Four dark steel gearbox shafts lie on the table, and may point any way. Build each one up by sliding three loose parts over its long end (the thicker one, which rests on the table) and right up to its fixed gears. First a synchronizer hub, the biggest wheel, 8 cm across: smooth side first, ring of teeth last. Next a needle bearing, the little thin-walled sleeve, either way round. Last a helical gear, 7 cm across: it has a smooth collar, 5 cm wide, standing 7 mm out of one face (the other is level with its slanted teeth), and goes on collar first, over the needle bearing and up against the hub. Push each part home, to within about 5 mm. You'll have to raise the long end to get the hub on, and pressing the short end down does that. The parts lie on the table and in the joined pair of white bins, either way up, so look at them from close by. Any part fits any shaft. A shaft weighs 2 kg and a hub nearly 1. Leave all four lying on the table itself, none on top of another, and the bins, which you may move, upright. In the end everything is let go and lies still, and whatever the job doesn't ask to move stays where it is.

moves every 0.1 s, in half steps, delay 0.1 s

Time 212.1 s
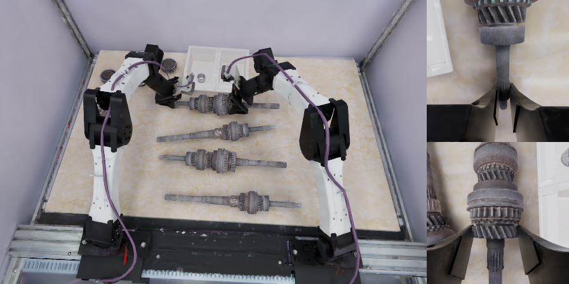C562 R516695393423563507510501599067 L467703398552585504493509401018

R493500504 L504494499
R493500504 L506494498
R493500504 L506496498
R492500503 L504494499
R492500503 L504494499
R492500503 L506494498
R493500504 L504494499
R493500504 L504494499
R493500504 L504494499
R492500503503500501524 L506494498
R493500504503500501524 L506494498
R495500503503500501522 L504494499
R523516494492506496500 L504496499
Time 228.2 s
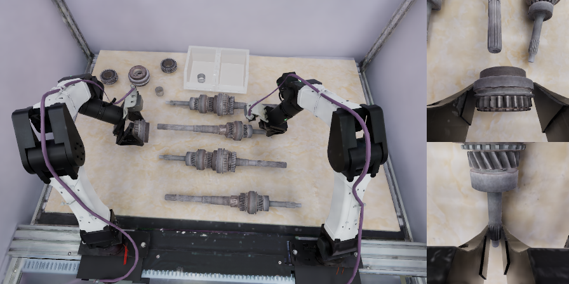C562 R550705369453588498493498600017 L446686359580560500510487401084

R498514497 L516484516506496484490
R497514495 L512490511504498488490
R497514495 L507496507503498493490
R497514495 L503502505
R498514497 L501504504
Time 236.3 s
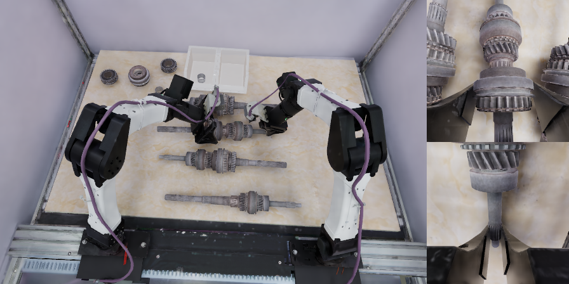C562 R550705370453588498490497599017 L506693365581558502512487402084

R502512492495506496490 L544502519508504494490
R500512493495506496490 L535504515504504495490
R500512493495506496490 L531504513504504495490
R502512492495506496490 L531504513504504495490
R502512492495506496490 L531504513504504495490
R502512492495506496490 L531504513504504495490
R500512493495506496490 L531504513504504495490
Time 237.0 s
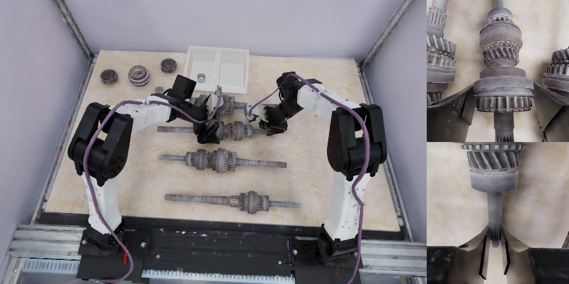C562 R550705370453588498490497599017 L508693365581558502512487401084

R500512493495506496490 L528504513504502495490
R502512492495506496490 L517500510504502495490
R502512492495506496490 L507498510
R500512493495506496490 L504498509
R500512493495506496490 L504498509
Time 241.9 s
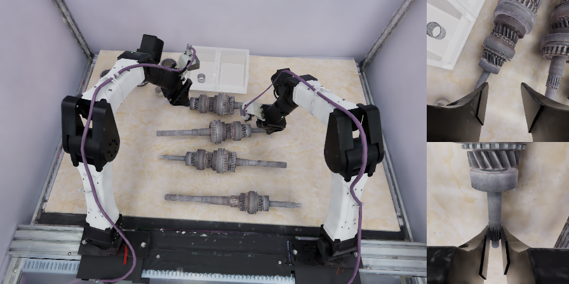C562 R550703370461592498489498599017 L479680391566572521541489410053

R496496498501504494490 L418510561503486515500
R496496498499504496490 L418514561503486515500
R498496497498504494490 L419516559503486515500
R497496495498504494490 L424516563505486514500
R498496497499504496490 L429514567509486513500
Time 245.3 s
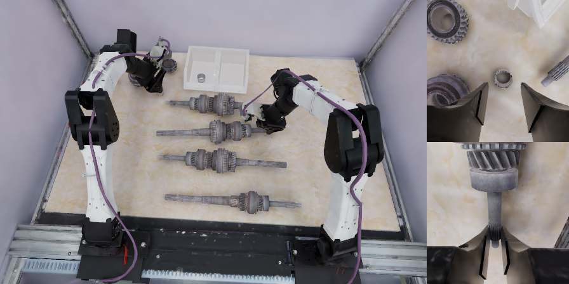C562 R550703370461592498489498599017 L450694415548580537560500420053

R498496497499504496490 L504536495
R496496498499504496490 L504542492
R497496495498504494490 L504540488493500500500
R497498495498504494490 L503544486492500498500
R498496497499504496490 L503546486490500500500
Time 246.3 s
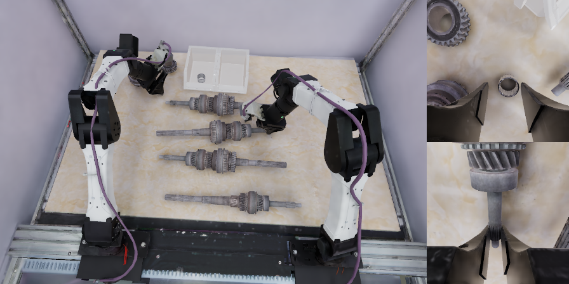C562 R550703370461592498489498599017 L450700418548579538561502420053

R497496495498504494490 L503526486493498500500
R497496495499504496490 L503526483492498498500
R498498497499504496490 L502524482490498500500
R496496498499504496490 L502524482490498500500
R497496495498504494490 L503522483492498498500
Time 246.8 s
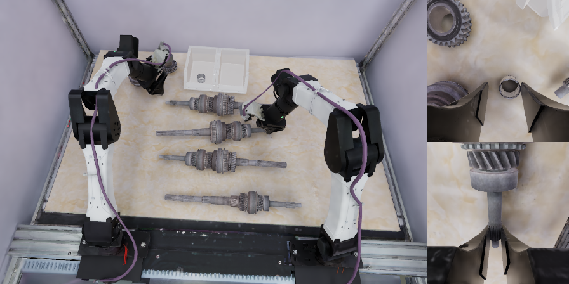C562 R550703370461592498489498599017 L450701418548579539561502421053

R497496495499504496490 L503518486492498498500
R498496497499504496490 L503512491
R496496498499504496490
R497496495499504496490 L502496499
R497498495498504494490 L502496499
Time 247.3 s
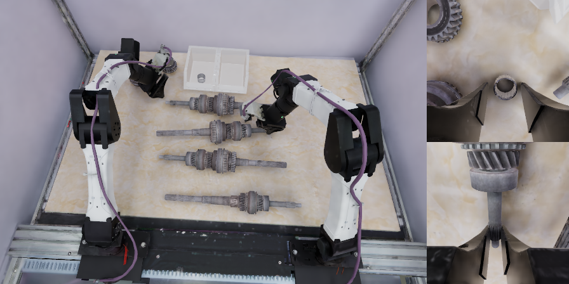C562 R550703370461592498489498599017 L450704416548580536561499421053

R497498495498504494490 L503496501
R498496497499504496490 L502496499
R498496497499504496490 L502496499
R496496498499504496490 L502496499
R497496495499504496490 L503496501
R497496495499504496490 L503496501
R498496497499504496490 L500496500
R497496495499504496490 L501496502
R497498495498504494490 L501496502
R497496495498504494490 L501494502
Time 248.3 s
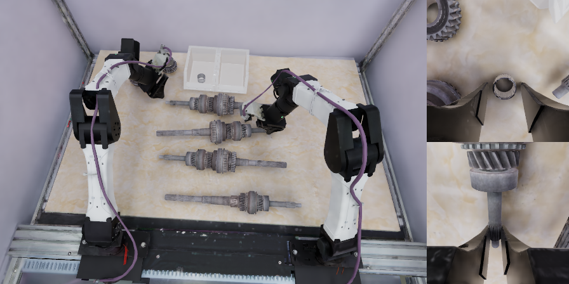C562 R550703370461592498489498599017 L450704416548580536562499421053

R498496497499504496490 L502494503
R498496497499504496490 L502494503
R496496498499504496490 L502494503503502501467
R498496497499504496490 L501494504503502501467
R498496497499504496490 L501494504503502501476
R498496497499504496490 L501494504503500501490
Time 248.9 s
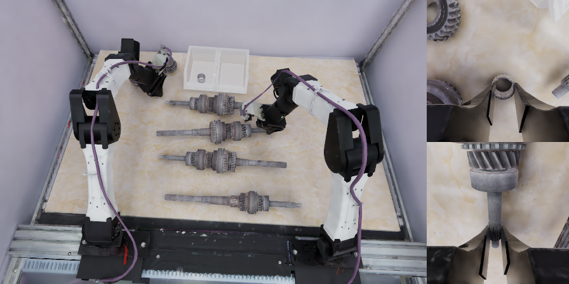C562 R550703370461592498489498599017 L450704416548580536562498421031

R498496497498504494490 L501496504503500501490
R497496495498504494490 L501496504503500501490
R498496497499504496490 L501476504
R496496498499504496490 L501456504504502499490
R496496498501504494490 L492440484507504500490
R496496498499504496490 L480434460507508500490
R498496497499504496490 L469442429506510501490
R498496497499504496490 L458440417507510500490
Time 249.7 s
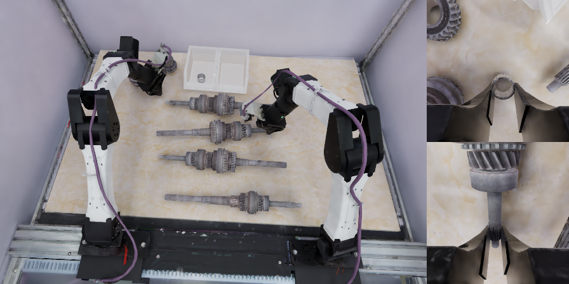C562 R550703370461592498489498599017 L450700413548581535560499420031

R497498495498504494490 L456444414511510498490
R497496495499504496490 L462458444512508497490
R498496497499504496490 L466472443511508498490
R498496497499504496490 L470482438509508496490
R497496495498504494490 L466490417505508497490
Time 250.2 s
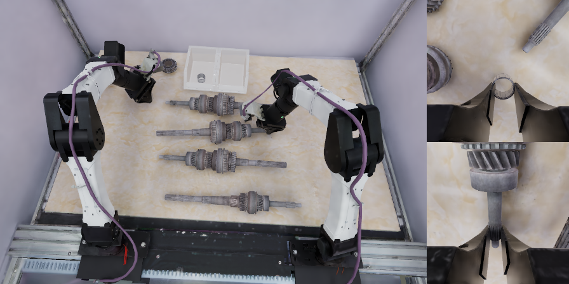C562 R550703370461592498489498599017 L443694399548581534557501418031

R497498495498504494490 L473482431505508497490
R498496497499504496490 L466474439509508496490
R496496498499504496490 L467478433509508496490
R496496498499504496490 L465490410507508496490
R496496498499504496490 L473492429505508497490
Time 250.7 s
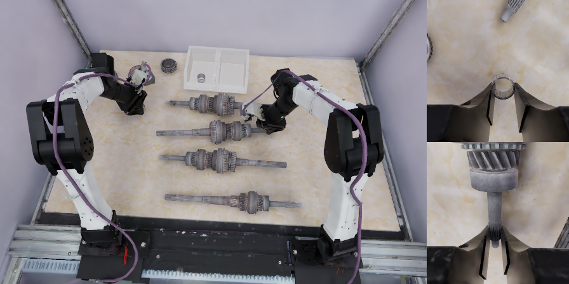C562 R550703370461592498489498599017 L437693386549581532555500416031

R498496497499504496490 L466492439512506497490
R498496497499504496490 L461496442516504499490
R497496495499504496490 L461506435513502498490
R497496495499504496490 L469516444508500497490
R497496495499504496490 L487522463507502496490
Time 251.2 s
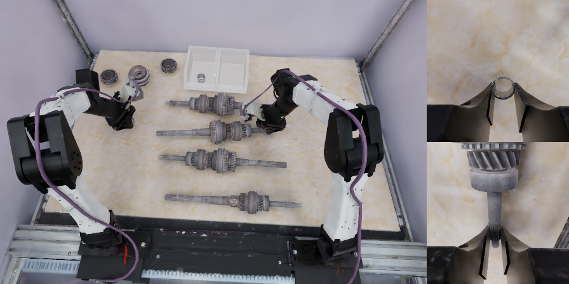C562 R550703370461592498489498599017 L428694373547581535555504417031

R498496497498504494490 L499534467502504492490
R498496497498504494490 L504530471500504493490
R498496497499504496490 L504524473500502493490
R496496498499504496490 L503524476498502494490
R496496498499504496490 L503528472496500493490
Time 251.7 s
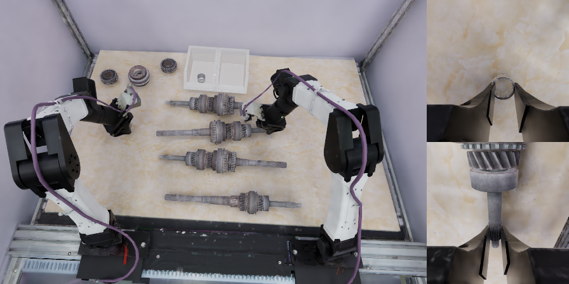C562 R550703370461592498489498599017 L428698370548581535554504416031

R496496498499504496490 L503526472496500493490
R496496498 L501528470494500492490
R496496498 L501530470494500492490
R496496498 L501532470494500492490
R496496498 L504532471494500492490
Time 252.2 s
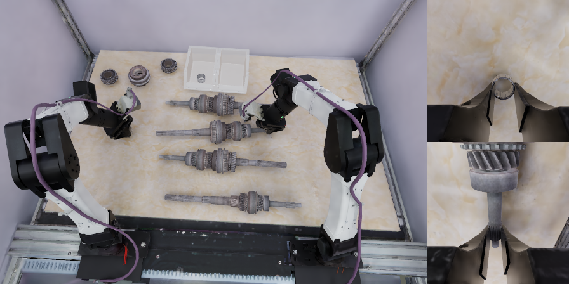C562 R550703370462592498489498599017 L428700368548581534555503416031

R496496498 L505528472494500492490
R496496498 L505524475494500492490
R496496498 L506520477494502492490
R496496498 L506520477494502492490
R496496498 L506520477494502492490
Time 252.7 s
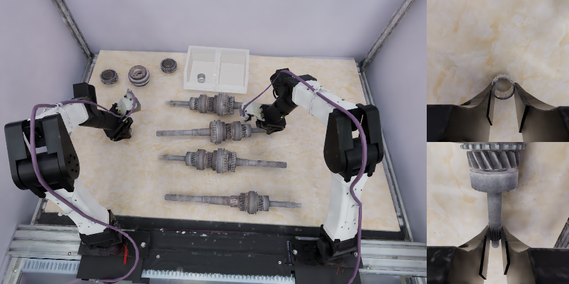C562 R550703370462592498489498599017 L427701368548581534555503416031

R496496498 L506520477494500492490
R496496498 L505520479494500494490
R496496498 L504514485495500496490
R496496498 L504506495
R496496498
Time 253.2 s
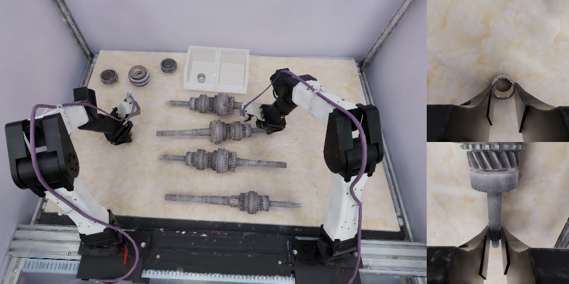C562 R550703370462592498489498599017 L428704365551580532555499416031

R496496498
R496496498
R496496498
R496496498 L500500500500500500518
R496496498 L500500500500500500518
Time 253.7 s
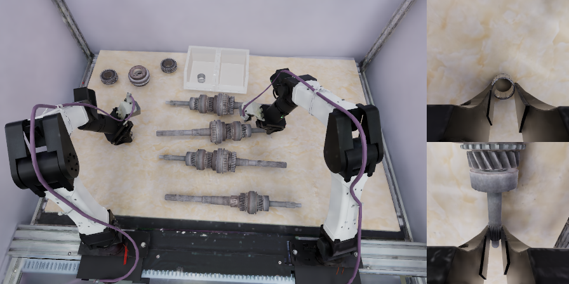C562 R550703370462592498489498599017 L428704365551580532554499416032

R496496498 L500500500500500500515
R496496498
R496496498
R496496498
R496496498
R496496498 L497496495490498514500
R496496498 L493492493481498525500
R496496498 L488488489473496538500
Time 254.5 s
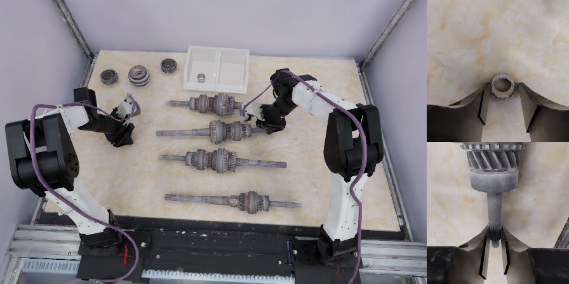C562 R550703370462592498489498599017 L428704365550580531554499416048

R496496498 L482484488466494550500
R496496498 L475486488464492554500
R496496498 L468488481462488557500
R496496498 L467492479462488557500
R496496498 L469490480463490559500
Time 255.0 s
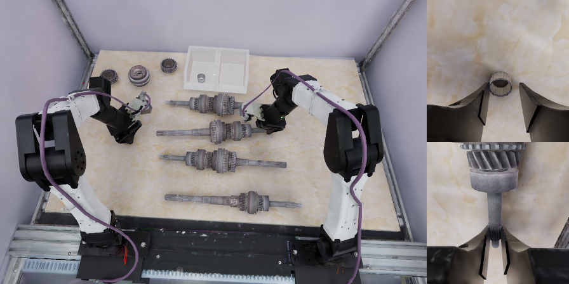C562 R550703370462592498489498599017 L429703364531594517553497416048

R496496498 L473486485464492558500
R496496498 L475482488465492560500
R496496498 L473480489468492560500
R496496498 L472478490468492560500
R496496498 L473480489469494562500
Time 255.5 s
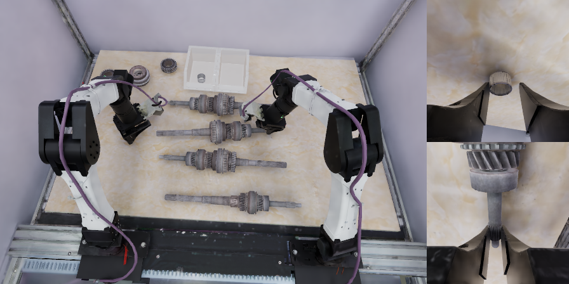C562 R550703370462592498489498599017 L428704364504600498554497416048

R496496498 L473482489469494562500
R496496498 L477486491474496551500
R496496498 L479486495482498541500
R496496498 L483482500490498531500
R496496498 L486482505494500526500
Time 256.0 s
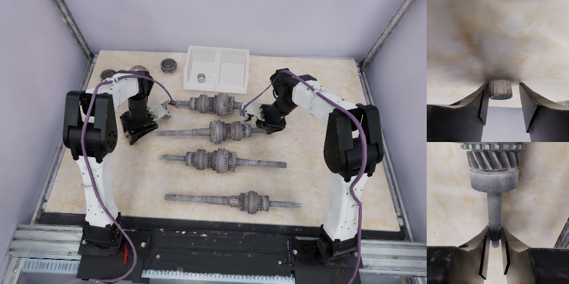C562 R550703370462592498489498599017 L428706363481597483555496417048

R496496498 L491486508494500523500
R496496498 L493490512494502523500
R496496498 L494490509496502519500
R496496498 L493488507498502516500
R496496498 L493488507501500512500
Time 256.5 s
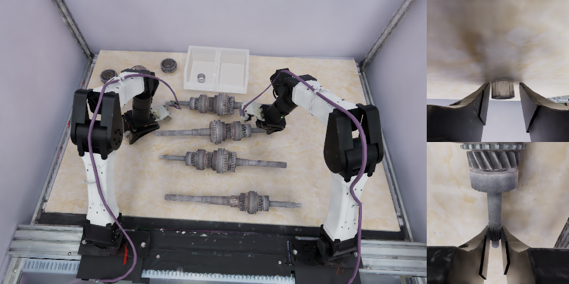C562 R550703370462592498489498599017 L428706364474594480555497416048

R496496498 L493488507501500512500
R496496498 L493488507501500512500
R496496498 L493488507501500512500
R496496498 L494488506501500509500
R496496498 L494488502500500507500
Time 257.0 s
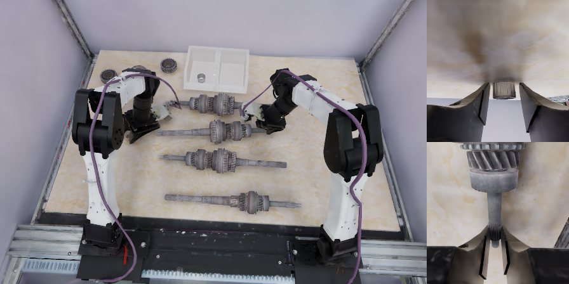C562 R550703370462592498489498599017 L428706365472594480555498417048

R496496498 L494488499499500506500
R496496498 L495490496
R496496498 L498494497
R496496498
R496496498
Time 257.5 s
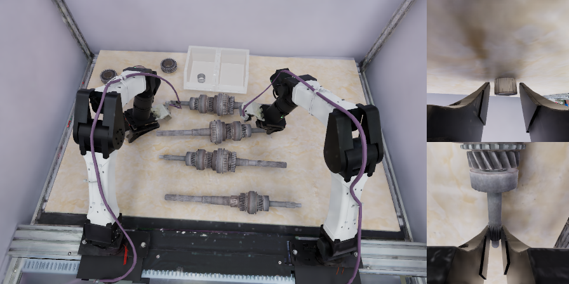C562 R550703370462592498489498599017 L427705365470593479555499417048

R496496498
R496496498
R496496498
R496496498 L501500502502502499472
R496496498 L501500502502502499472
R496496498 L501500502502502499480
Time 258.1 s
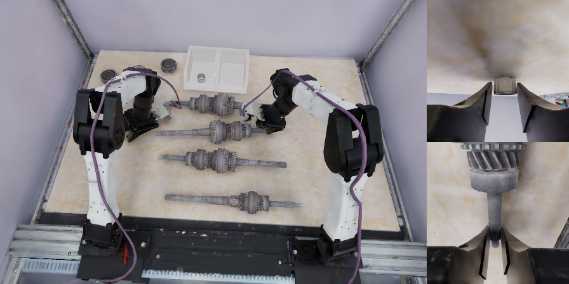C562 R550703370462592498489498599017 L427705365470593479555499417036

R496496498 L501500502502500499489
R496496498 L500500500502500499489
R496496498 L500500500502500499489
R496496498 L501482502
R496496498 L504464502501502497490
R496496498 L511458505506506484490
R496496498 L514450507510510472490
R496496498 L523450509515514458490
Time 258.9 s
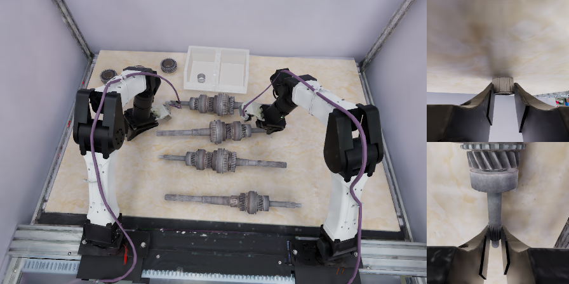C562 R550703370462592498489498599017 L427704365470593479554499416032

R496496498 L525452505518516449490
R496496498 L526464499519516446490
R496496498 L525476498516516446490
R496496498 L530480499518518444490
R496496498 L536480500518520442490
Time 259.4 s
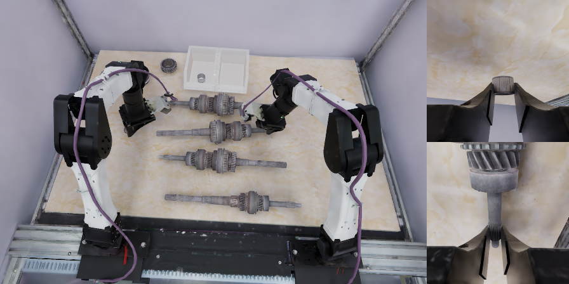C562 R550703370462593498489498599017 L431696365496599491546494411031

R496496498 L538476499522520439490
R496496498 L539472500523520438490
R496496498 L542472501525518437490
R496496498 L544472501525518437490
R496496498 L546474500525520437490
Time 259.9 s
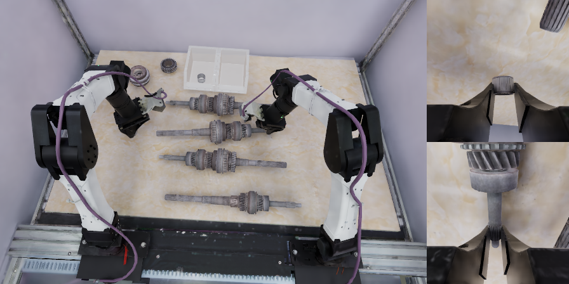C562 R550703370462593498489498599017 L435693362525597498536489407031

R496496498 L546472500527520436490
R496496498 L546470500527520436490
R496496498 L547468497527520436490
R496496498 L548466499528520435490
R496496498 L548464496528518435490
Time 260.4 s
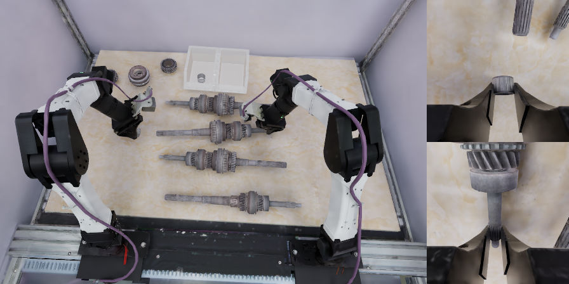C562 R550703370462593498489498599017 L439691360553585504524489404031

R496496498 L548464496530518434490
R496496498 L548460496530516434490
R496496498 L545464506532514437490
R496496498 L542468512531510438490
R496496498 L541480506523506448490
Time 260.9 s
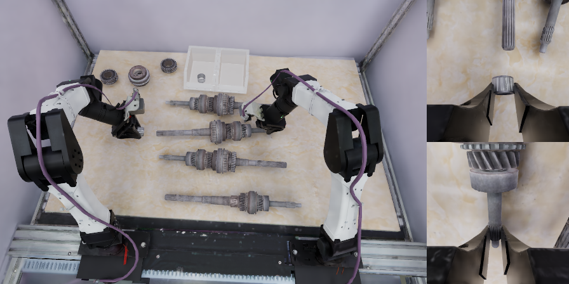C562 R550703370462593498489498599017 L443687361575565509514498401031

R496496498 L539494500512504458490
R496496498 L536504493504502466490
R496496498 L531504496503502472490
R496496498 L529506497500500476490
R496496498 L528506495500500476490
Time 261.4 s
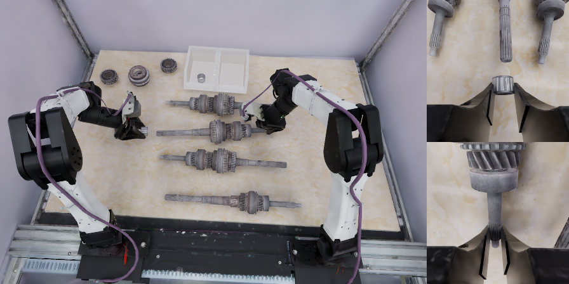C562 R550703370462593498489498599017 L447688360583556509511501401031

R496496498 L527506496499500477490
R496496498 L525504498500500478490
R496496498 L523500499499500481490
R496496498 L521496498502500482490
R496496498 L521494498500500483490
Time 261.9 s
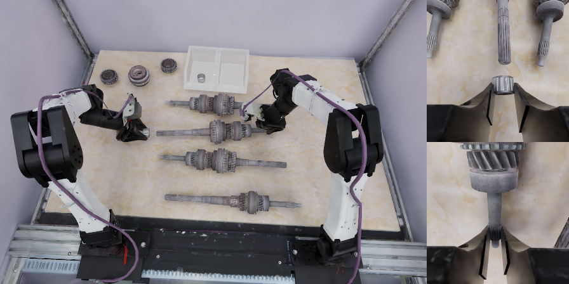C562 R550703370462593498489498599017 L447690360584554509511500401031

R496496498 L518494498500498483490
R496496498 L518494498500498483490
R496496498 L516496499499498484490
R496496498 L513494501501500487490
R496496498 L509494503500500490490
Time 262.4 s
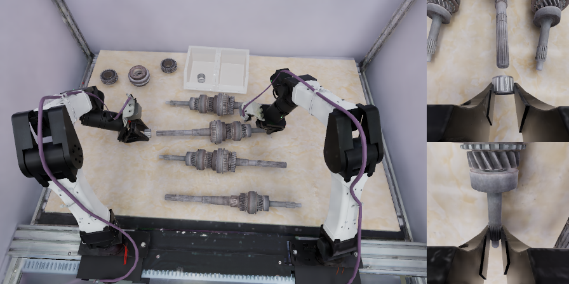C562 R550703370462593498489498599017 L449690359587549509511499401031

R496496498 L504494502
R496496498 L501494502
R496496498
R496496498
R496496498
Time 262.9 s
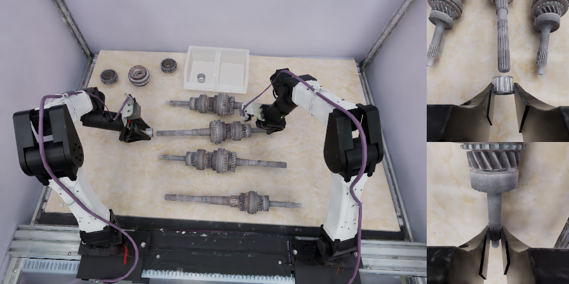C562 R550703370462593498489498599017 L450689359588546509511500401031

R496496498 L499500498
R496496498 L502500499
R496496498 L503500501
R496496498 L506500501498500501490
R496496498 L507500500
R496496498 L510500500
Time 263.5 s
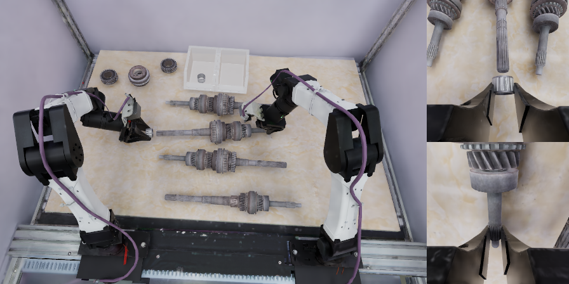C562 R550703370462593498489498599017 L451689359588546509510499401031

R496496498 L508502502496500501490
R496496498 L509502503
R496496498 L513502505
R496496498 L516502506497500502490
R496496498 L514502507
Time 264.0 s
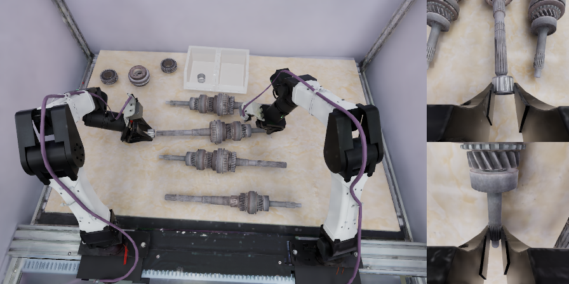C562 R550703370462593498489498599017 L453689359589546507509497400031

R496496498 L516502506498500501490
R496496498 L516502506498502501490
R496496498 L514502507
R496496498 L511502505
R496496498 L509498506
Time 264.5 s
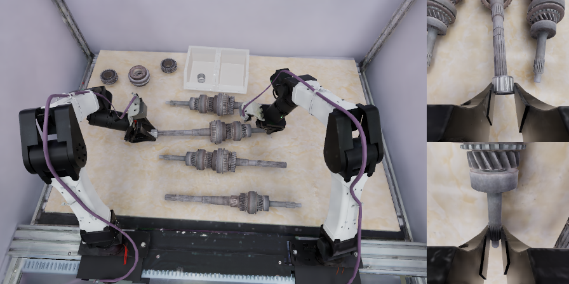C562 R550703370462593498489498599017 L455690359589546505508496400031

R496496498 L504498507
R496496498 L503498505
R496496498 L503498505
R496496498 L503498505
R496496498 L503496505
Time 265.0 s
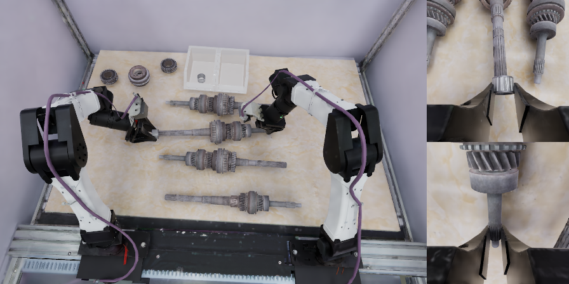C562 R550703370464593498489498599017 L455690359589546505508495400031

R496496498 L502498506
R496496498 L499496506
R496496498 L499496506
R496496498 L498496504
R496496498 L498496504
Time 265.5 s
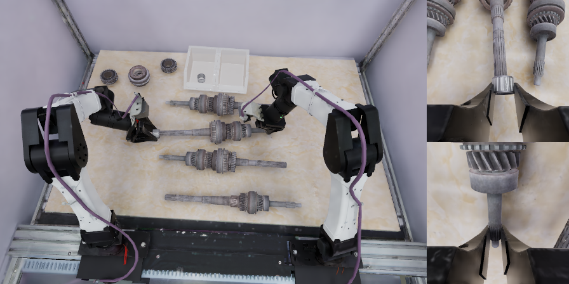C562 R550703370464593498489498599017 L456690359589546505508494400031

R496496498 L498496504
R496496498 L516500513507496503490
R496496498 L536502521508494504490
R496496498 L560506525509492503490
R497496499 L577504521509488503490
R497496499 L579504521509486503490
R497496499 L579504524508486504490
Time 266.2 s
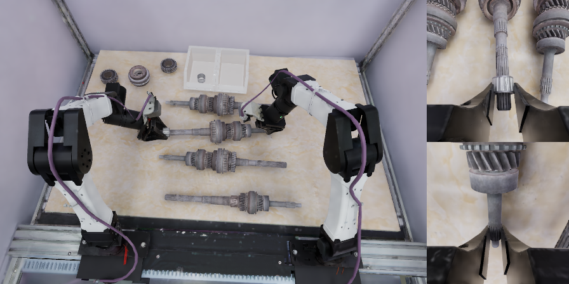C562 R550703370464593498490498599017 L466691361588547506509496400031

R497496499 L572506524506486506490
R497496499 L568508519503488505490
R497496499 L558506514504488507490
R497496499 L548504514506488508490
R497496499 L540504509506490508490
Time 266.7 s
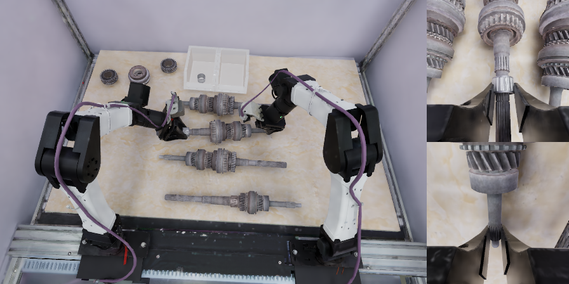C562 R550703370464593498490498600017 L482692362588548508511496401031

R497496499 L536502507506492506490
R497496499 L533500506507494503490
R497496499 L532498505507498500490
R497496499 L529498504508500497490
R497496499 L531498506510502493490
